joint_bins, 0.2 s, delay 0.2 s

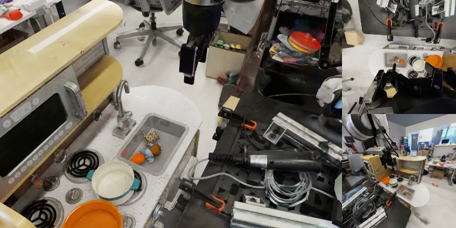R joints -1 -11 -3 -152 -2 144 -10, 421 -25 409, 3 -1 -100, -13 99 -1, 83. Camera 228 424 769, 35 -61 -71, -87 -50 0

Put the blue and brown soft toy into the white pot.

127 165 127 146 126 148 114 204
